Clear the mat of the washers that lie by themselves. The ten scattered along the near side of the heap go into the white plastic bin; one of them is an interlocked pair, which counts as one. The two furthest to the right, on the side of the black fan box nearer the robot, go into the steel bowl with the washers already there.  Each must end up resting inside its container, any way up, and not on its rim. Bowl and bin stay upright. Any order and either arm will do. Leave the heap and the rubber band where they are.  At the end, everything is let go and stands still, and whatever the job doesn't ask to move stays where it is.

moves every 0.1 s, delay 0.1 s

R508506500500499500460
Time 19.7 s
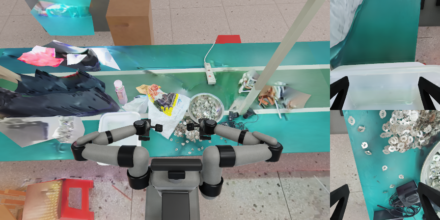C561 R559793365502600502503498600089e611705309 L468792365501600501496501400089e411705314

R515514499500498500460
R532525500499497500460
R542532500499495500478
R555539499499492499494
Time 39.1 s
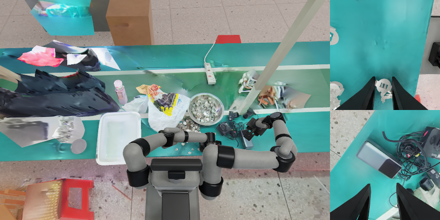C561 R633790364500600500431500572033e613695298 L564838354499600500499500400021e500744340

L498500502500500500494
L499500502500500500494
L499501502500500500504
hold
hold
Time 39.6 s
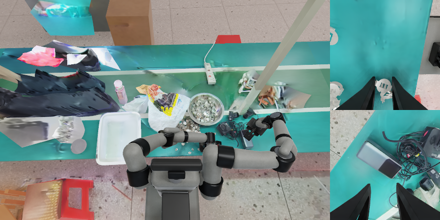C561 R633790364500600500431500572033e613695298 L564838353500600500499500400021e500744340

hold
hold
L499490501
L499480500
L487467503501502501500
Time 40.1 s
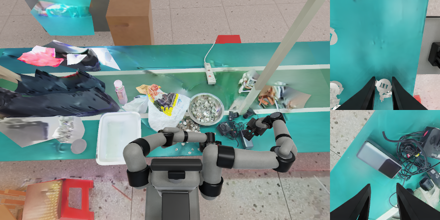C561 R633790364500600500431500572033e613695298 L564834352500600499498499400021e496743342

L475459507502505501500
L451462511502508502500
L434467514502510502500
L423474515501511503500
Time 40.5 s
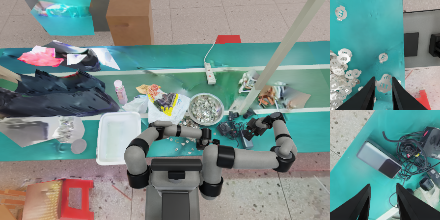C561 R633790364500600500431500572033e613695298 L551818353502600499485500401021e481732348

L422478514502513502500e440435507
L423479513502515502500e444431496
L424477514502516502500
L425478515503516501500
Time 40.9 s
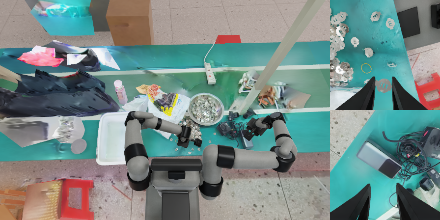C561 R633790364500600500431500572033e613695298 L521811355501600498463499407021e458709348

L424480513502517501500
L424481513502517501500
L425481512503518501500
L426485510502518500500
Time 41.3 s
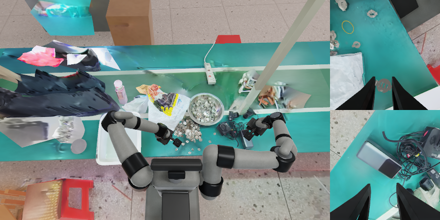C561 R633790364500600500431500572033e613695298 L492805358500600499438499421021e441689335

L427488510502518500500e461483454
L425493512502517501500e462495458
L423500508501515501500
L425511506501514501500
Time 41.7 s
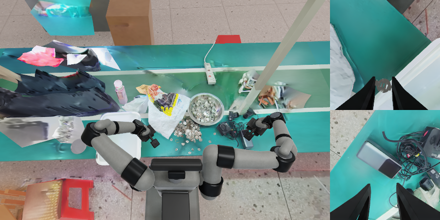C561 R633790364500600500431500572033e613695298 L462803361500600499419499442021e428684320

L430517506501514500500e480516488
L438530507501513500500e481528500
L442543501499511499500
L459550496498509499500
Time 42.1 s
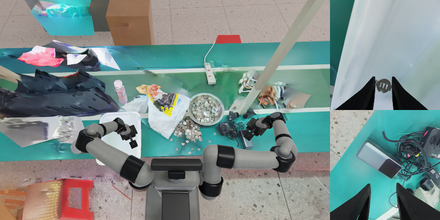C561 R633790364500600500431500572033e613695298 L434813364499600501409499459021e422691319

L476549500499508499500
L495540503500506498500e498535515
L499532502500503499500e497529509
L500521498
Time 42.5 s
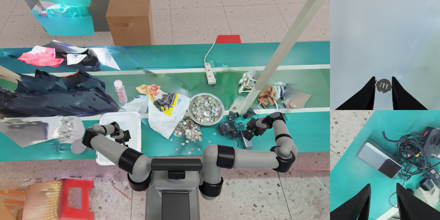C561 R633790364500600500431500572033e613695298 L429829365500600500405500467021e422703325

L497514497
L500505502
L501501505
L501500505
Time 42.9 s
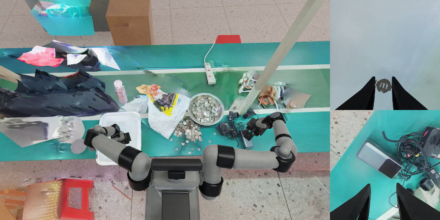C561 R633790364500600500431500572033e613695298 L427833363499600498406499467021e422706326

L501500504
L501500504
L501500503
L501500502
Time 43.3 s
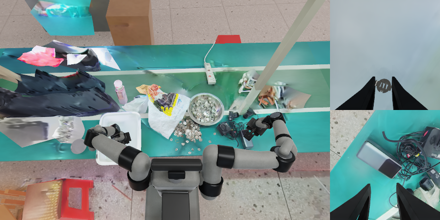C561 R633790364500600500431500572033e613695298 L427833363499600499406499467021e422706326

hold
hold
hold
L500490501500501500514
L501480500500501500512
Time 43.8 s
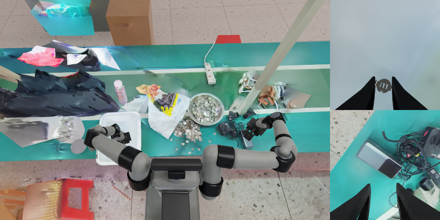C561 R633790364500600500431500572033e613695298 L428833364500600499406499467024e422704325

L507465499500503500508
L510454498500504501500
L526449497500506501500
L539447497500508501500
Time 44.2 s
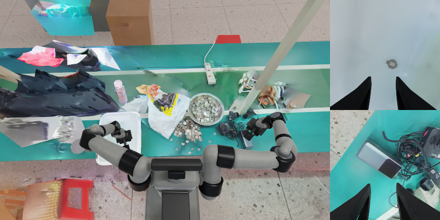C561 R633790364500600500431500572033e613695298 L434817363500600500404500473031e421696321

L552456494500510500500e499476482
L557465494500511500500e501485490
L561478492500512500500
L564487490499513501500
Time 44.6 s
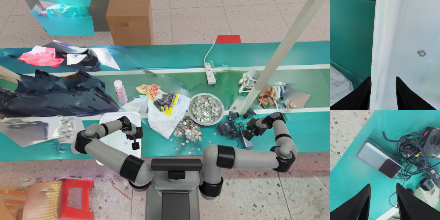C561 R633790364500600500431500572033e613695298 L457803360500600500401500489031e423688318

L569492494500514501500
L569495496500515500500
L569501494499515500500
L569505493499515501500
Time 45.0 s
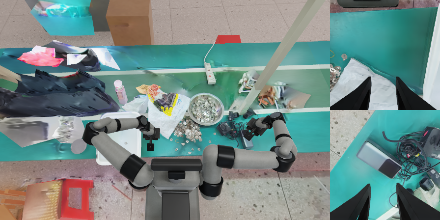C561 R633790364500600500431500572033e613695298 L485800360500600502400500508031e431689329

L570510489498516501500
L569512489499515500500e536529537
L568514492499514500500e539533534
L568516490499514501500
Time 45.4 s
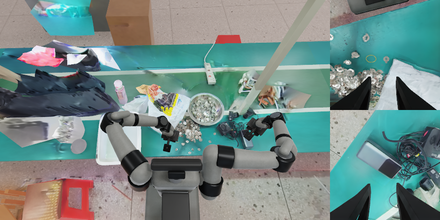C561 R633790364500600500431500572033e613695298 L514804358501600501404501528031e446699343

L568518490499514501500
L568518488499514500500
L565523489499513501500
L565526488499512501500
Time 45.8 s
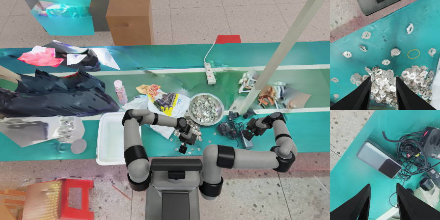C561 R633790364500600500431500572033e613695298 L540812356500600501410500544031e466712350

L553531488499509500500
L540535488499507500500
L520533492499505500500
L506530492499503501500
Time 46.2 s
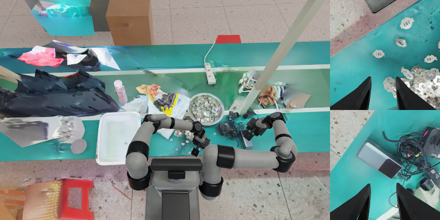C561 R633790364500600500431500572033e613695298 L557825354500600502414499552031e483725350

L500519494
L500512496
L500505497
L498503497
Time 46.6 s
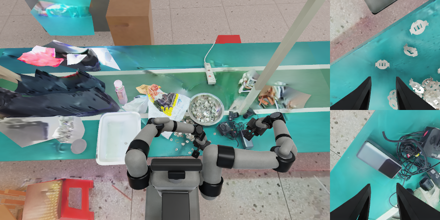C561 R633790364500600500431500572033e613695298 L558831353500600501415499552031e486730349

L497502497
L497501497
L498501498
L499500500
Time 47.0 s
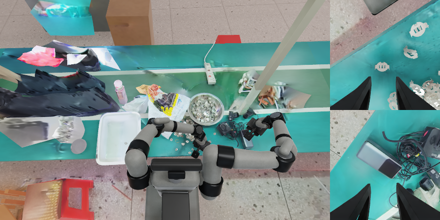C561 R633790364500600500431500572033e613695298 L557831353499600501415499553031e486730349

hold
hold
hold
L499508498
L499516497
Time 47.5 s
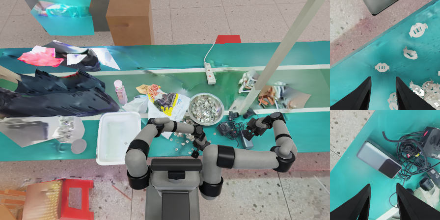C561 R633790364500600500431500572033e613695298 L557832353499600501415499553031e486731349

L500517497
L502512498
L503506499
L502504499
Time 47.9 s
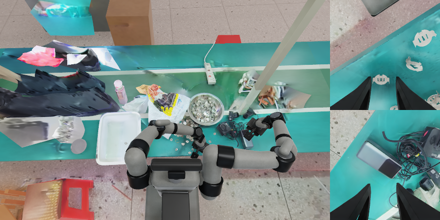C561 R633790364500600500431500572033e613695298 L557837352499600501415499553031e487734348

L501502500
hold
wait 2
L501500500500500499494
L501500500500500499494
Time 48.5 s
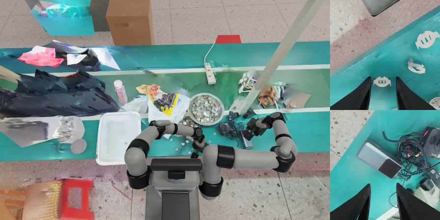C561 R633790364500600500431500572033e613695298 L557838352499600501415499553029e488734347

L500500500500500500489
L500500500500500500489
L500500500500500500489
L500500500500500500490
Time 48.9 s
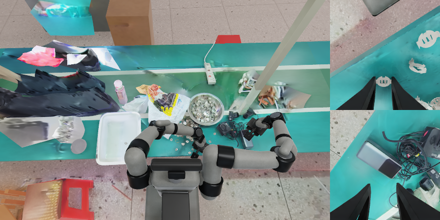C561 R633790364500600500431500572033e613695298 L557838352500600501415499553020e488734347

L500500500500500500494
L500500500500500500494
L500500500500500500494
L500500500500500500504
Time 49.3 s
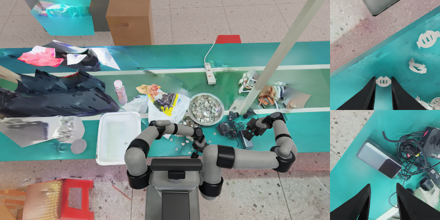C561 R633790364500600500431500572033e613695298 L557838352500600501415499553020e487733348

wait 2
L500490500
L499480501
L489467504
L478459511
L456460515
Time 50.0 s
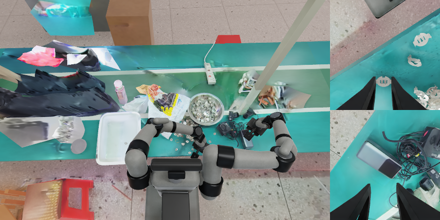C561 R633790364500600500431500572033e613695298 L554827349501600498417502555020e480726350

L441464519502498501500
L431470519501497501500
L430474518501497501500
L429478514
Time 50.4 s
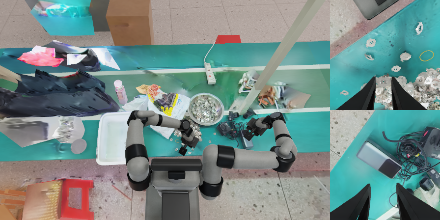C561 R633790364500600500431500572033e613695298 L530814355501600499415501553020e462710350

L429479514
L428480515
L429481514
L430483512
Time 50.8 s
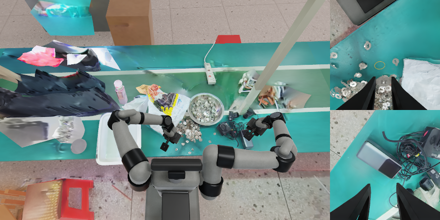C561 R633790364500600500431500572033e613695298 L502807359500600499415501553020e444698342

L429485511
L429488511
L429491511501498501500
L430497511e474496473
